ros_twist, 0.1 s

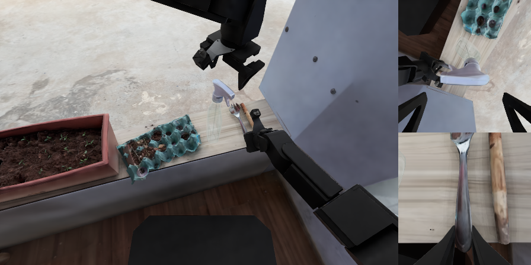R 543 -176 26, 51 15 -85, 26 -96 -2, 20. L 578 -52 309, 1 1 -100, 76 65 2, 99. Base. Camera 218 25 624, 51 -1 -86, 0 -100 1

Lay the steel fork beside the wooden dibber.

right_twist: {linear: {x: 0.020, y: 0.000, z: -0.021}, angular: {x: -0.01, y: -0.01, z: -0.04}}
right_gripper: {position: 0.000}
left_twist: {linear: {x: -0.015, y: -0.013, z: 0.001}, angular: {x: -0.02, y: 0.03, z: -0.25}}
left_gripper: {position: 0.099}
cmd_vel: {linear: {x: 0.000, y: 0.000}, angular: {z: 0.00}}
